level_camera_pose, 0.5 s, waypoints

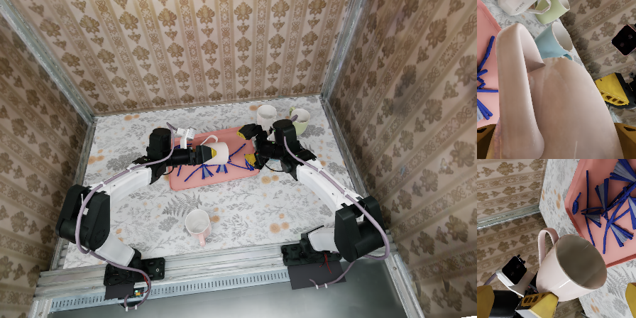R 5 740 528, -77 43 48, 27 89 -36, 92. L -120 781 519, 87 36 34, 49 -76 -42, 75. Camera 961, -2 84 54, 100 2 0
R501685382423543548527589464092 L470695380587536534549424458075

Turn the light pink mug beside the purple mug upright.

R497678379417530547515593467093 L472682384593505536526423442034
